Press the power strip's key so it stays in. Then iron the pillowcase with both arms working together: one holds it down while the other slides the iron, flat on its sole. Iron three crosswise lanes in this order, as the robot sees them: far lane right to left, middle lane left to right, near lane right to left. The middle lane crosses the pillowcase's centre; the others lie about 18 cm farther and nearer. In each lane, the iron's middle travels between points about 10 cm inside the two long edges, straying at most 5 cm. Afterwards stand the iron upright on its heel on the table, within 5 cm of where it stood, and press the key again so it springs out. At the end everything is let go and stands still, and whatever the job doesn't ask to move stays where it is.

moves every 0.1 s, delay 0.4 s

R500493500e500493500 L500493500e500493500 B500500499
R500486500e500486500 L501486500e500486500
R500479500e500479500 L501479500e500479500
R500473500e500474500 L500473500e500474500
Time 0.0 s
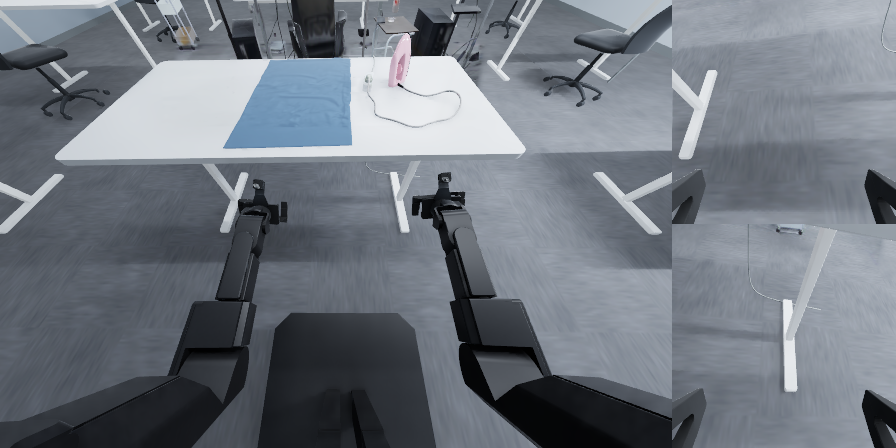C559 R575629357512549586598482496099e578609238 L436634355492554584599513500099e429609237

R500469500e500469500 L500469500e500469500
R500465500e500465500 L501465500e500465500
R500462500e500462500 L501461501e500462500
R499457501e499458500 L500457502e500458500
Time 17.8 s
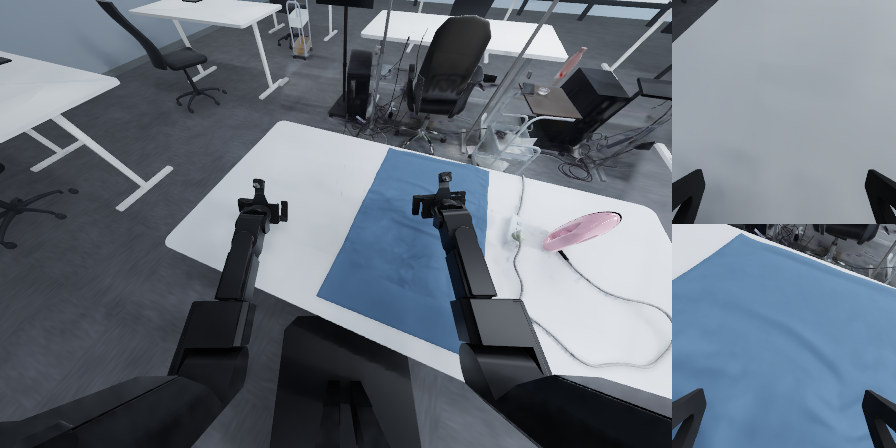C559 R574626353512550586598482496099e577607234 L436631350493554584599513500099e429607233

B511503503
B506502501
hold
hold
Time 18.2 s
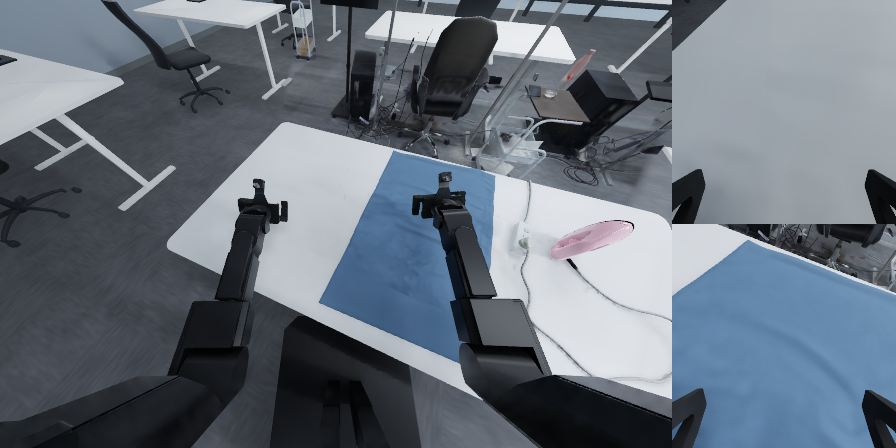C559 R577624351512550586598482496099e580604232 L438629349493554584599513500099e431605231

hold
R507500498499502501500e504498499
R528503493497507502500e515495498
R557505487494514504500e532489496
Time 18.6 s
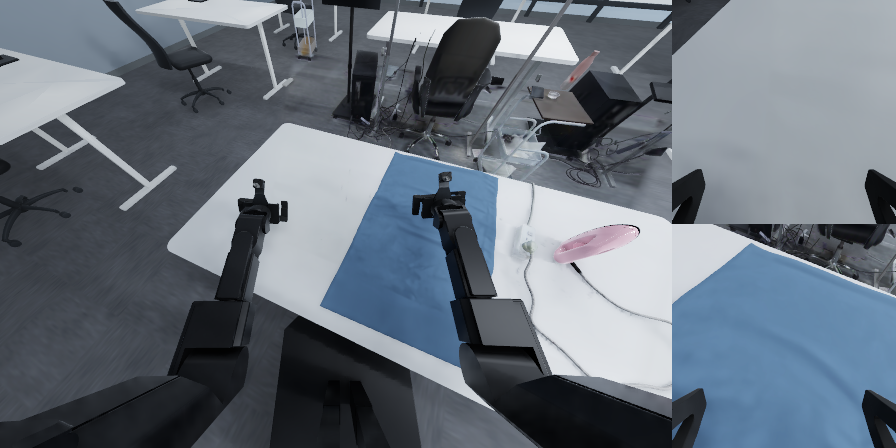C559 R578626354512550586598482497099e583606235 L440631351492554584599513501099e433607234

R584506478490521504500e548481494
R598506468487525506500e557474492
R600505460485527508500e560468490
R597501453485528509500e559463489
R587496451486526511500e556459489
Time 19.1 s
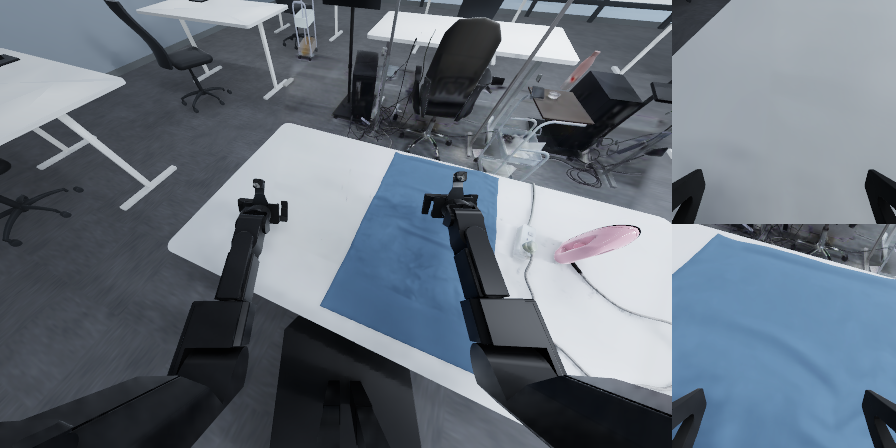C559 R596627350524557579597490478099e592602235 L439631351492554584599513501099e433607234

R573491452487524511500e549458490
R559488457488521509500e540461492
R542488467491516507500e529468494
R524493479495510504500e517480496
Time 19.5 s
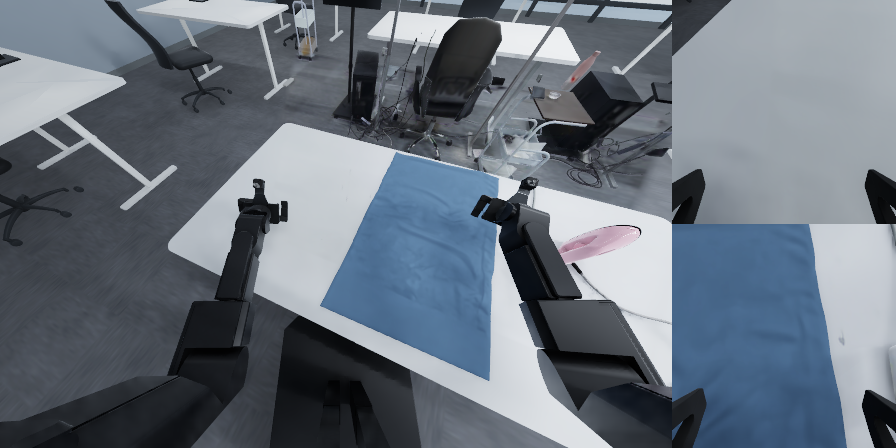C559 R633627333537576553582500443099e613590232 L440631351492554584599513501099e433607234

R510500489497504502500e507491497
R501505494
R500505495
R500504495
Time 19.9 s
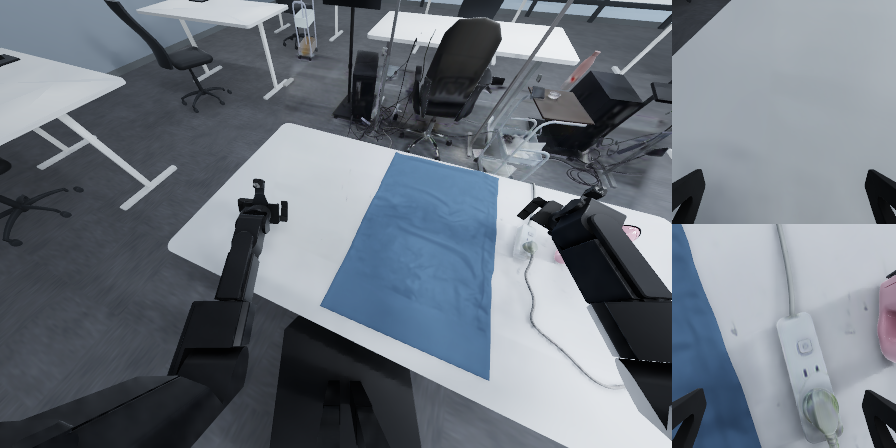C559 R651622320539585535565501424099e625579230 L440631351492554584599513501099e433607234

R500504496
R500503497
R501501498
hold
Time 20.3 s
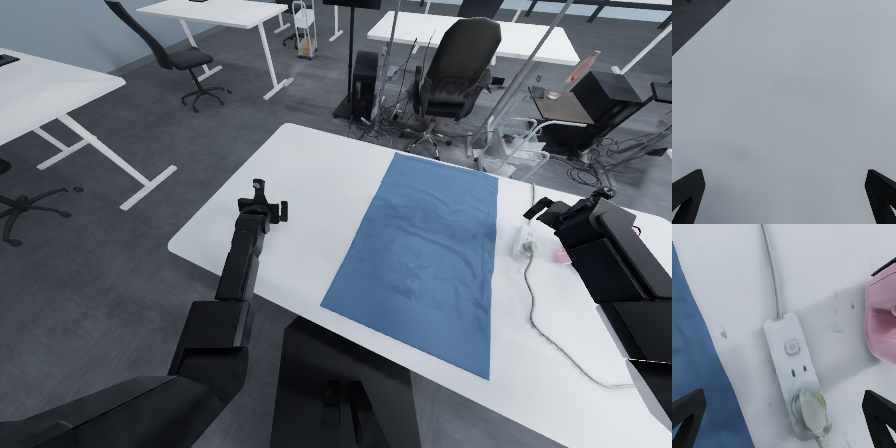C559 R651622320538586534565501424099e626577230 L440631351492554584599513501099e433607234

hold
hold
hold
hold
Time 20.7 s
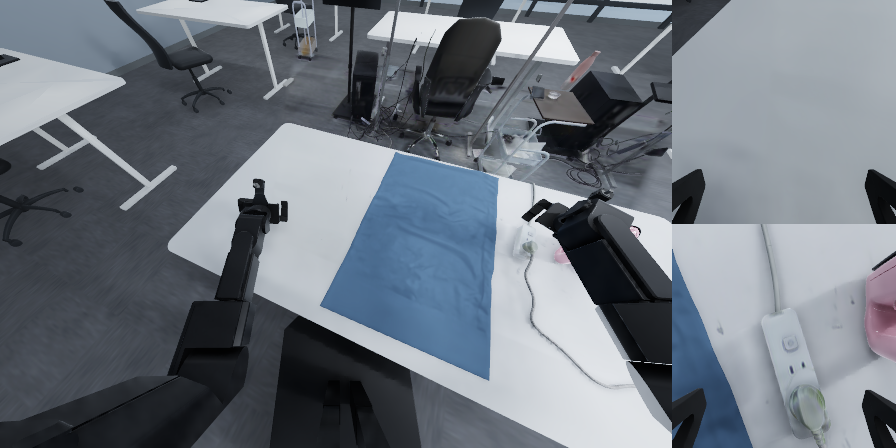C559 R651624319538587533565500424099e626577230 L440631351492554584599513501099e433607234

hold
R503504502499500501460
R505509504498500502460
R509518507497500503460
R510519512498500504460
R507516509498501503460
R504515506498501503466
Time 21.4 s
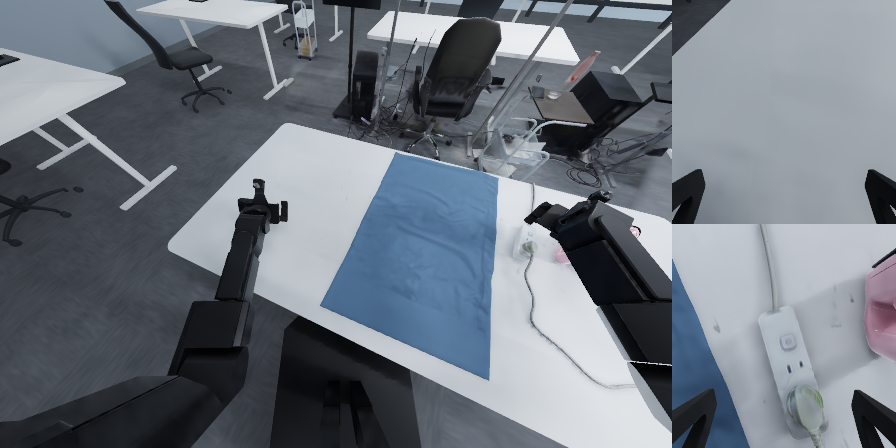C559 R652626318536588530565499424065e627577230 L440631351492554584599513501099e433607234

R500516508498500503485
R500515508498501504500
R498513508499500504500
R497511507
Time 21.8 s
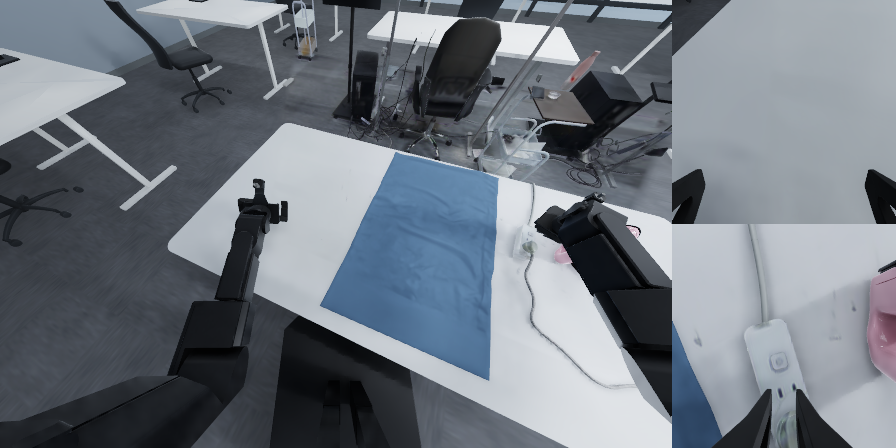C559 R657631321534590528566499424000e626577235 L440631351492554584599513501099e433607234

R495508505
R493507506499500502500
R494507508
R495508509500500503500
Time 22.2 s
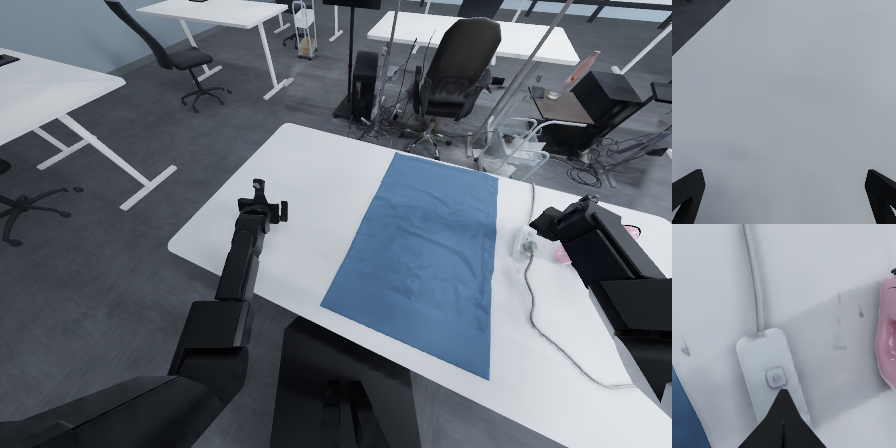C559 R660636322532591526565499424000e626577238 L440631351492554584599513501099e433607234

R495509507499500503500
R494507506
R493504506
R492502506
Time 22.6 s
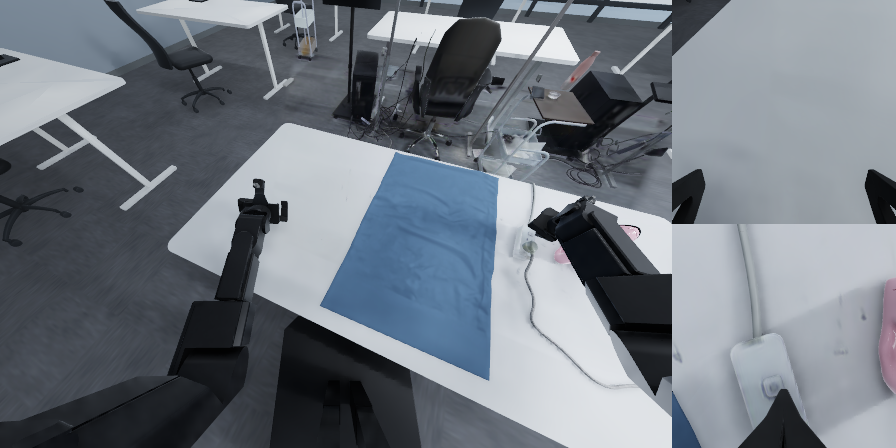C559 R660637323530592524565499424000e626577240 L440631351492554584599513501099e433607234

R492502506
R492502506
R492502506
R493501505
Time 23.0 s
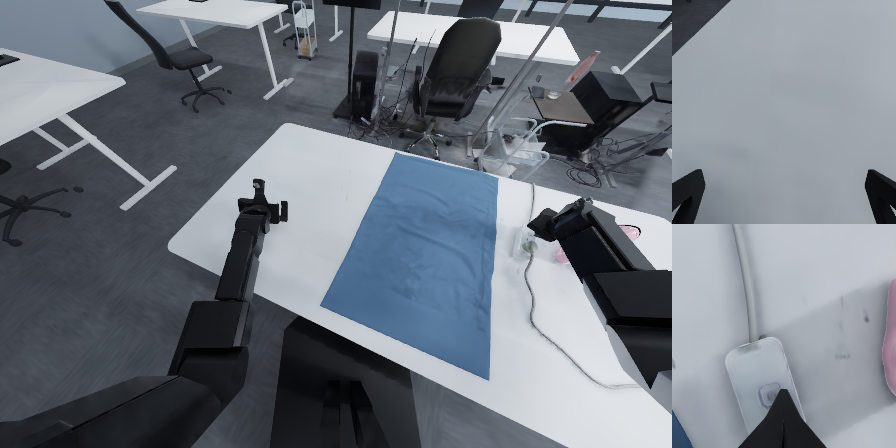C559 R661639323530593523564498423000e625577241 L440631351492554584599513501099e433607234

R497499502
R499499501
R499499502
hold
hold
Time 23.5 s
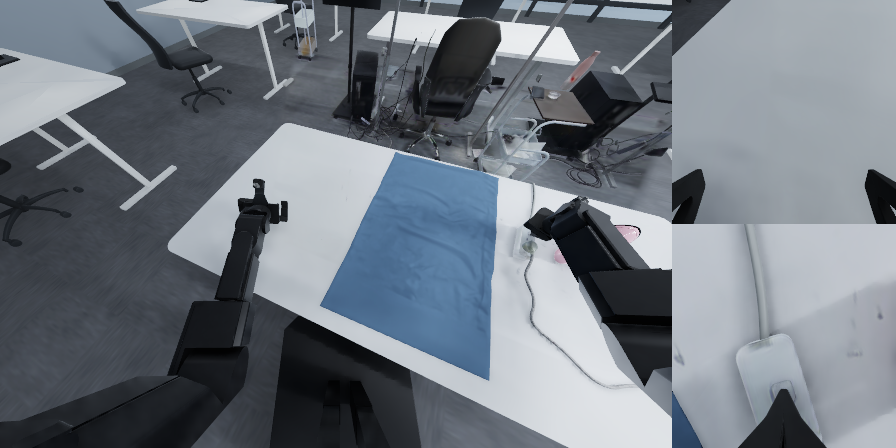C559 R659640324529593523565499424000e625577242 L440631351492554584599513501099e433607234

hold
R502502499
R502505499
R503507498
R502510497
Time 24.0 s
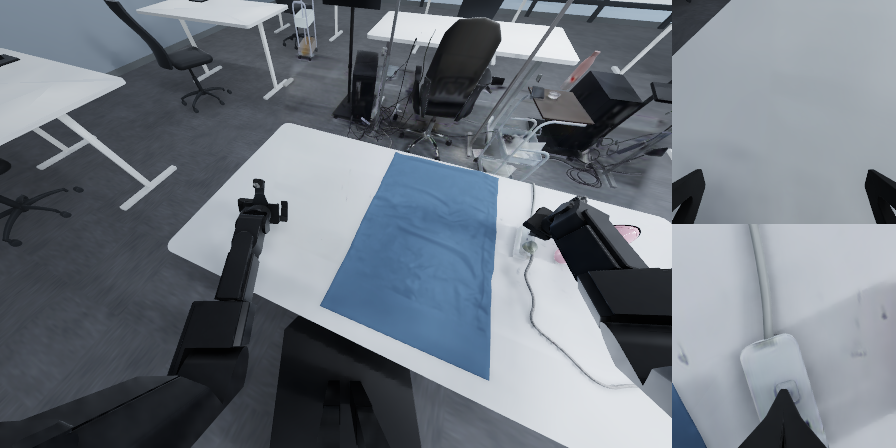C559 R658640324528593524565500424000e625577242 L440631351492554584599513501099e433607234

R502512495
R501514494
R500513493
R499513492
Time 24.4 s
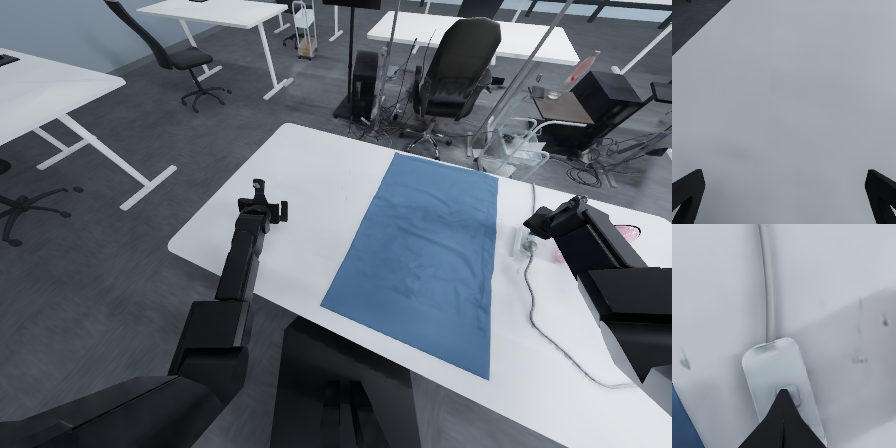C559 R659640326529592525566500425000e625577242 L440631351492554584599513501099e433607234

R498512491
R498511492
R498510492
R498510492
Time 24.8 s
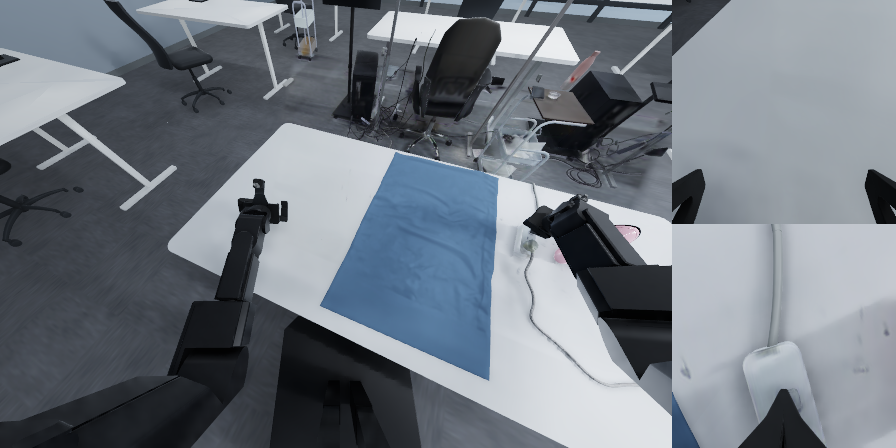C559 R660640327530592526566500425000e624577243 L440631351492554584599513501099e433607234

R498509492
R498509492
R498509493
R498509493
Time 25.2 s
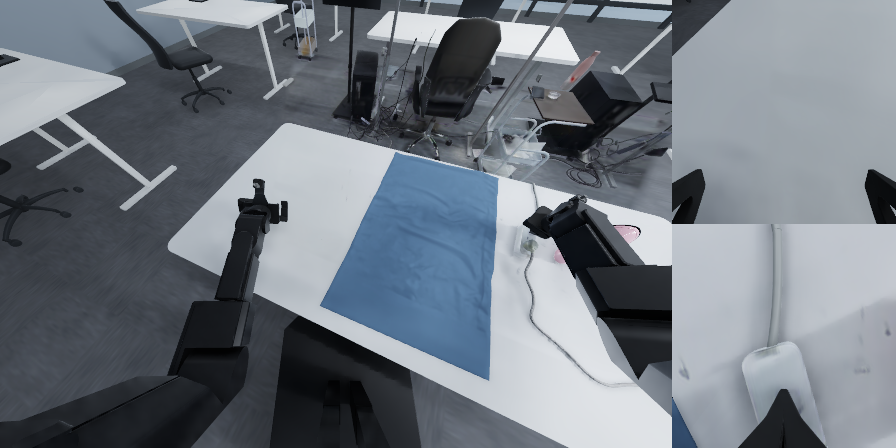C559 R660640327530592526566500425000e624577243 L440631351492554584599513501099e433607234

R498509493
R498509492
R498509493
R498509493
R498509493
R500504493
R501498493
R504485492499500501500
R507472492501499499500
R506468487506496494514
R505463487512493489507
R497468481515490488508
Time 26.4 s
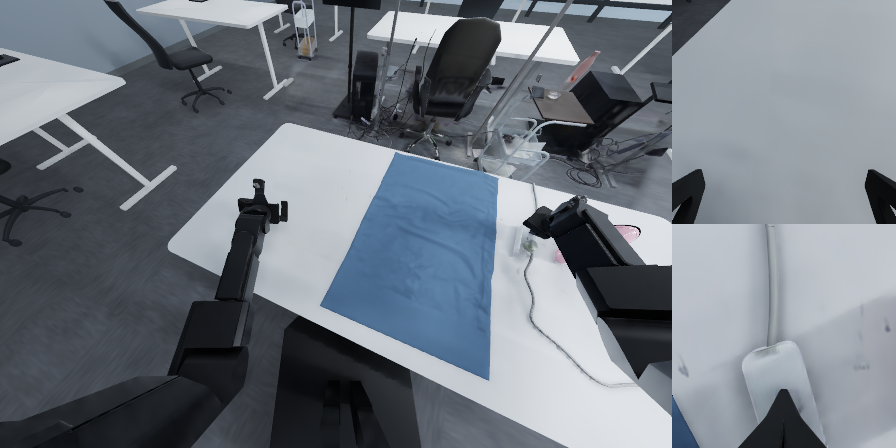C559 R659640325527593524565500424000e625577241 L439631351492554584599513501099e433607234

R491472478516489488500
R489472477516489488507
R487472479516489488506
R486476479516489489509
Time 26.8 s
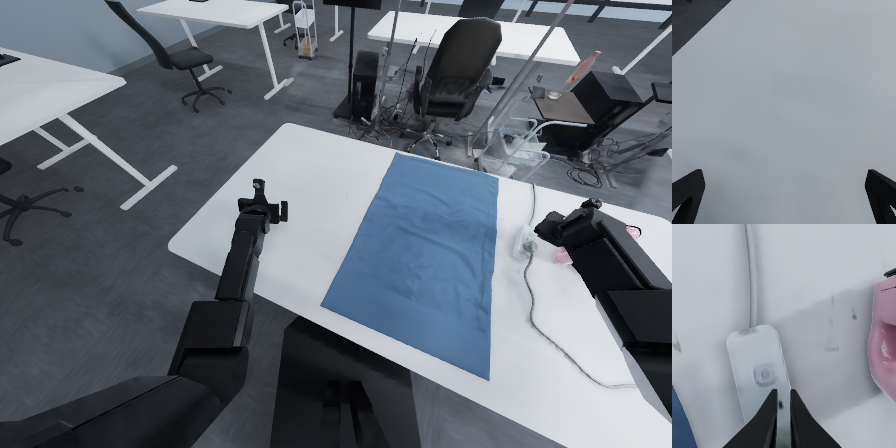C559 R660634317535587535570500429007e626577228 L440631351492554584599513501099e433607234

R488479477515489489506
R497481477515490488512
R503481478515491487510
R511485478514491488519
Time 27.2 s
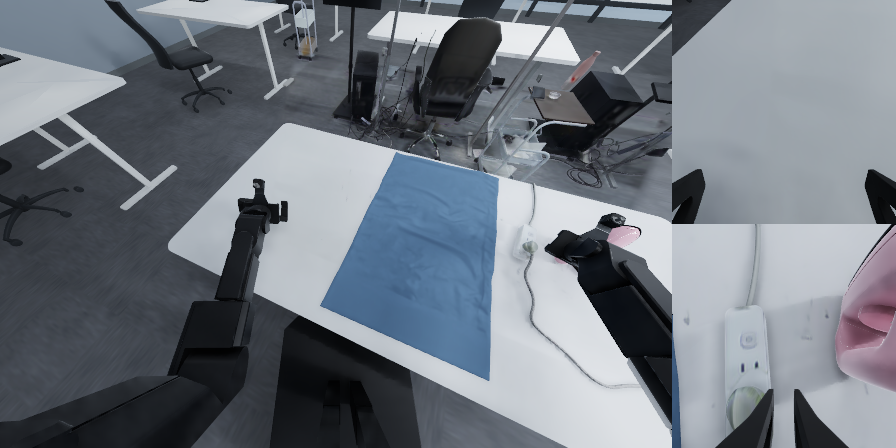C559 R657628307542571557580501440015e625576207 L440631351492554584599513501099e433607234

R515488478513491488514
R517493484507497492508
R518497485505498494514
R514492491508495493514
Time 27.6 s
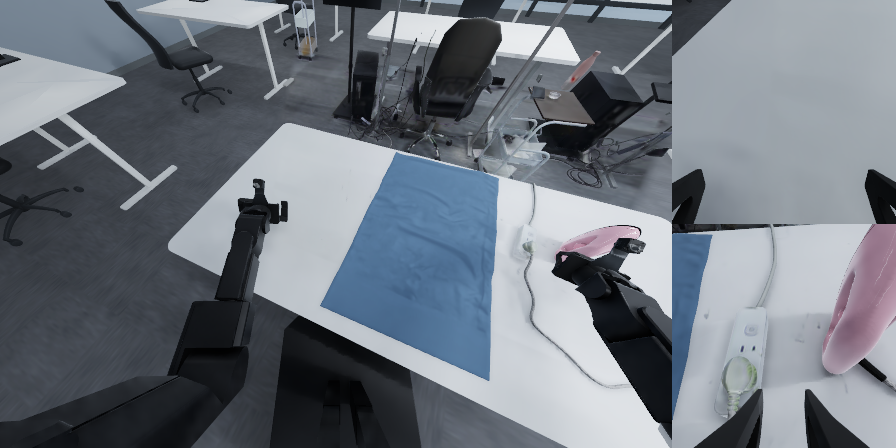C559 R655624298541549576588499453032e621574192 L440631351492554584599513501099e433607234

R519494487506496492508
R517496489504497493500
R514494494503497494510
R512491497504497495510
